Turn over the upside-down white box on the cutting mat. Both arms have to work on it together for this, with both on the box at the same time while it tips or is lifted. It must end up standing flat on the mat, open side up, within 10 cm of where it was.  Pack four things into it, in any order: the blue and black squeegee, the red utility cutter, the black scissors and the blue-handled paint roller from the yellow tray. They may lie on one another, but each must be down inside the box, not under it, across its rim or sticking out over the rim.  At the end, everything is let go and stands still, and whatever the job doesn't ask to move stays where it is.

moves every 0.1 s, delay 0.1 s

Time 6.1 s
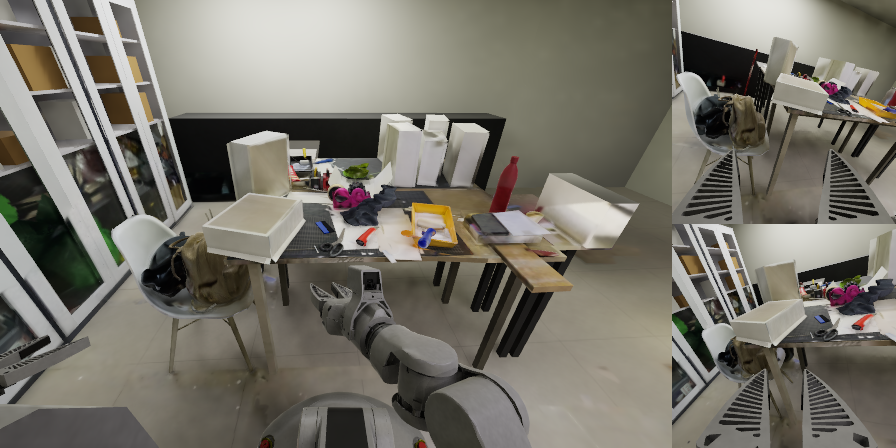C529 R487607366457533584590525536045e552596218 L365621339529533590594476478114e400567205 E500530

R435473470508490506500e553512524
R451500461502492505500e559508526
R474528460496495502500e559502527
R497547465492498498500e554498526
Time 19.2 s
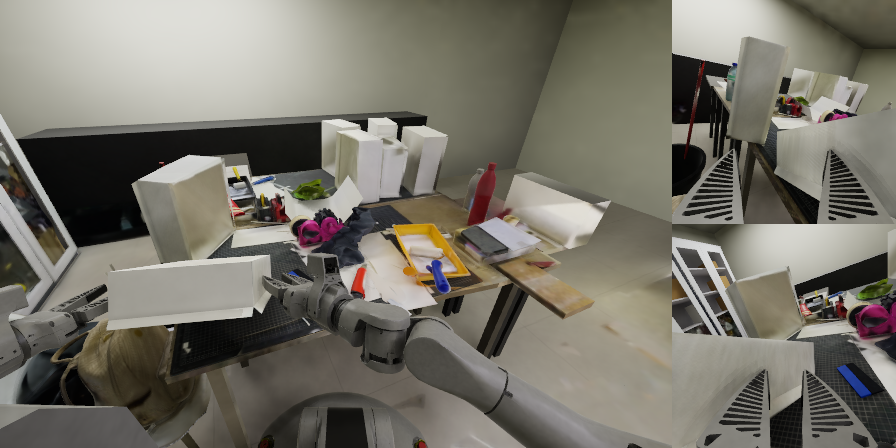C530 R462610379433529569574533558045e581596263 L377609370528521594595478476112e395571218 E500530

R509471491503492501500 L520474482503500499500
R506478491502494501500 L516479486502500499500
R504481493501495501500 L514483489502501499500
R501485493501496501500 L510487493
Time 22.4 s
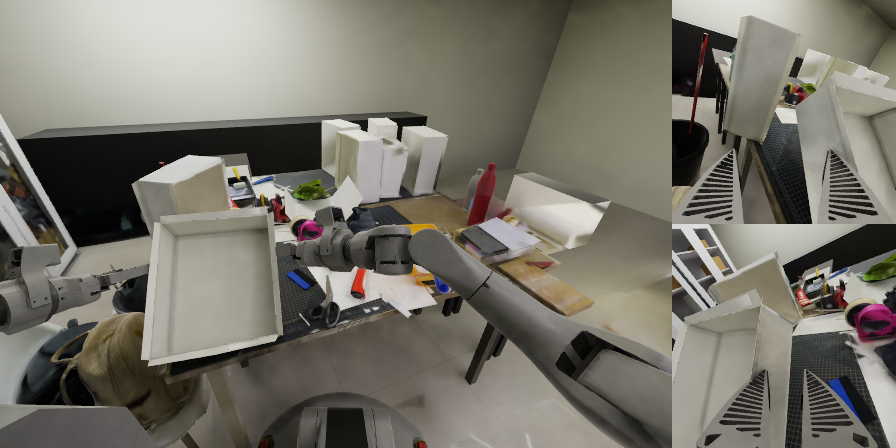C530 R463608401431544558572541555044e575586290 L379610386525539589595470487112e387566231 E500530

R490517516 L496510523501499501500
R489522518500501500500 L495517524500498501500
R491517512 L498511517
R490518510500501500500 L497512516501499501500
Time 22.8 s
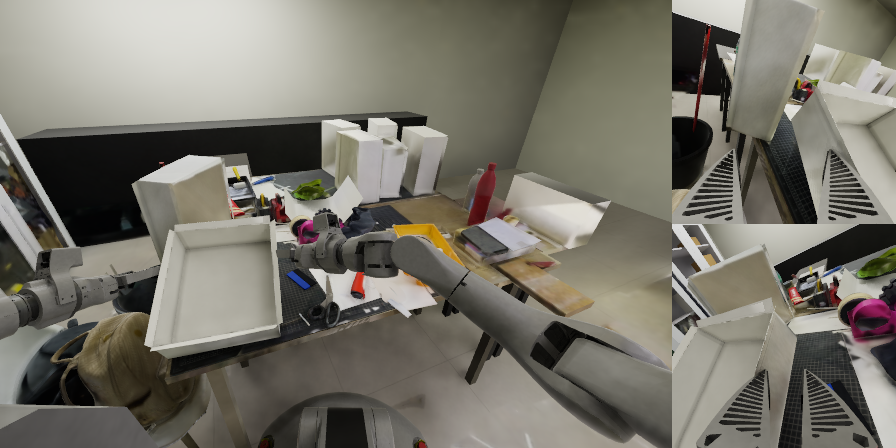C530 R462615409433544559574541553044e570585292 L377617394522540589595471489112e387568239 E500530

R491523511500501499500 L498519516
R492518506 L499513511500499500500
R493514502 L500510507e506509508
R494517500500500500500 L501514505e507510507
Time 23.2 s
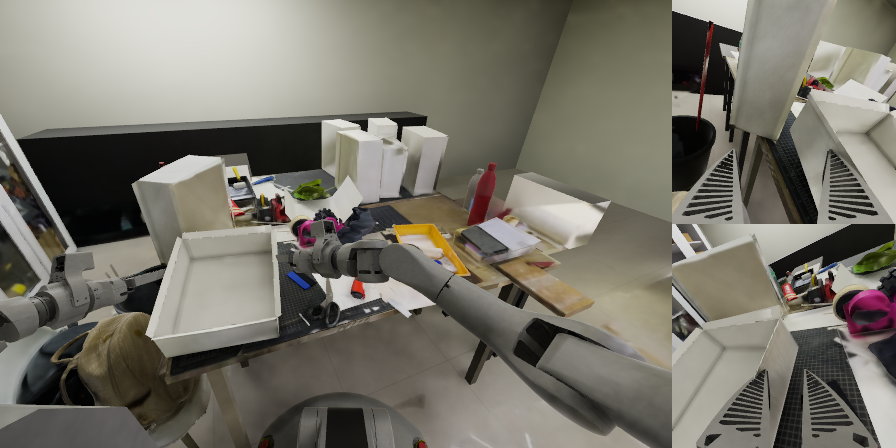C530 R460623413434545561575540552044e566585293 L375624398520541589596473491112e388570244 E500530

R495518499 L503514504
R495514498 L502510504501499500500
R495513497 L502509503
R495511497 L502507503
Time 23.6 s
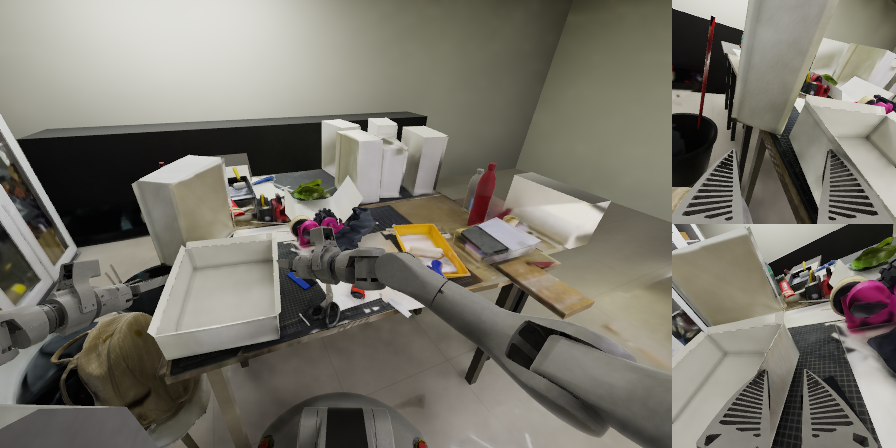C530 R460628414435545561576539552044e564585293 L375630399519541589596473492112e390572246 E500530

R495510496500500500500 L502505502
R495509496 L502504502
R495510496 L503505502
R495510497 L503505503
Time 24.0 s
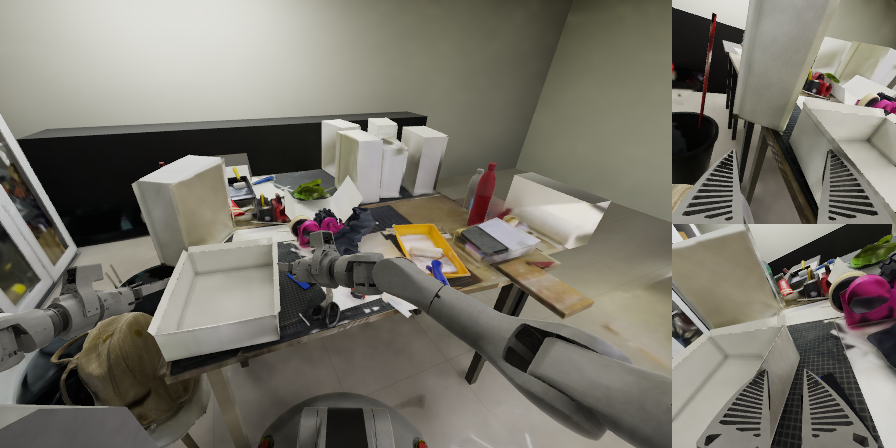C530 R460630415435545562576539551044e563586292 L375632399519541589596473492112e390573247 E500530

R496509496 L503505502
R496506495 L503503501
R496505495 L503502500
R496505495 L504502500
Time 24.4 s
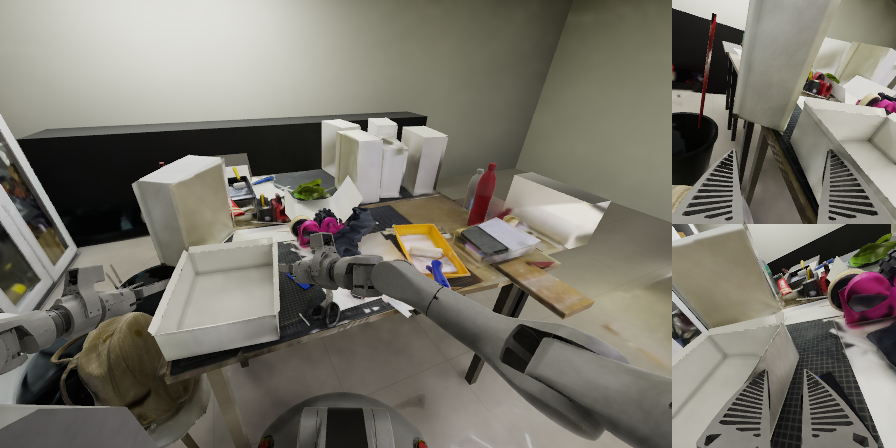C530 R460632415436544562576539551044e564586292 L375633400519540590596473492112e390573247 E500530

R496505495 L504501500
R496505495 L503501500
R496504495 L503502500
R496503495 L503502500
R496503495 L503501500
R496504495 L503501500
R496504495 L503501500
R496503495 L503501500
R496503495 L503501499
R496503495 L503501499
R496503495 L503501500
R496503495 L503501500
R510501495 L493501496
R523498494 L483500493
R532492492496500499500 L478491488
R535486491494501498500 L479481485
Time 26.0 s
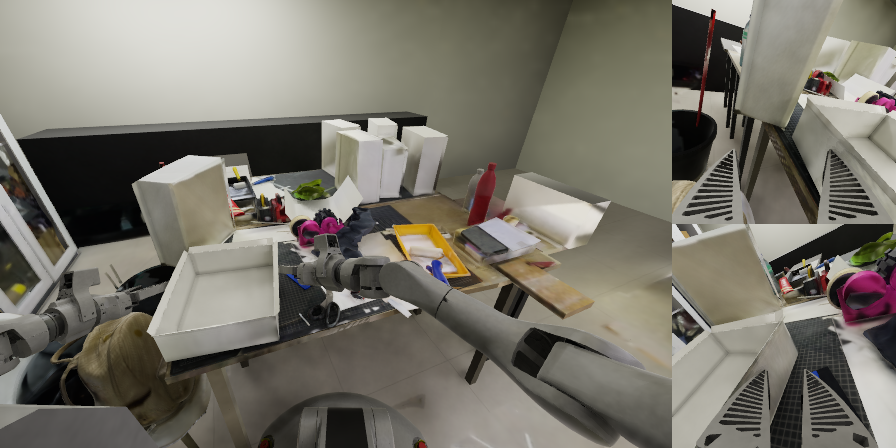C530 R466630412434546560575541551044e568586291 L371632397520540589596472491113e389572247 E500530

R534484490493501497500 L485481481
R524491494496501497500 L491490487
R520494493496501493511 L494487485
R522493488493502490511 L494477479
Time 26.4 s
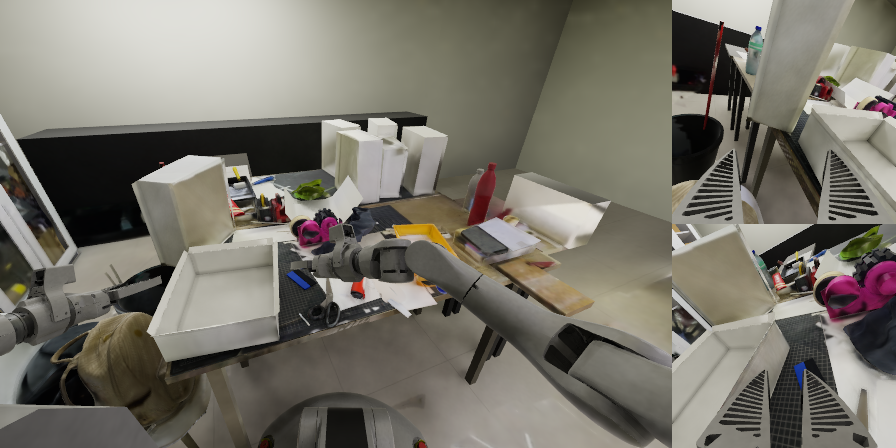C530 R475626407437554556578542547049e575584292 L366625392520540590596472491113e388568241 E500530

R522489490494501490506 L495478478
R517493492495501489514 L496481477
R515496493495502487513 L494477476
R509494494496501489507 L495479478
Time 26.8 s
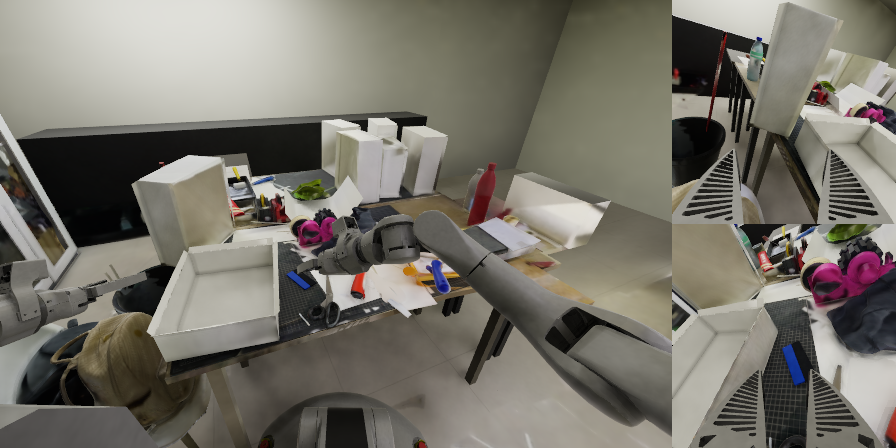C530 R482625401448569551585533542065e573581297 L364615383519539590596473491113e387566233 E500530

R508495493496501487514 L499491487
R511498492494502483514 L500499495
R509498489494503483519
R507500487495504483514e541425552 L499498499
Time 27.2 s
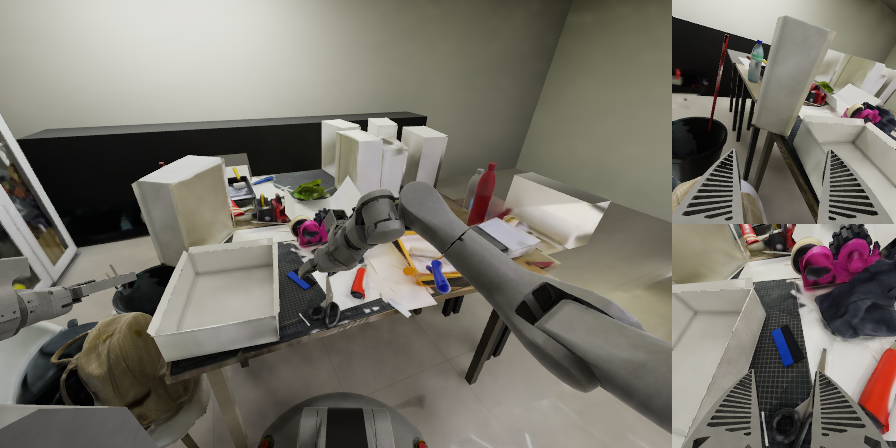C530 R481627391463583542589519540084e569572306 L364613380520540589596473491113e386564229 E500530

R526494503499513483517e545395558 L499498499
R531490505501518483512e523376556 L499498500
R534493502504524485509e504378545
R535494503507528488505e486391533
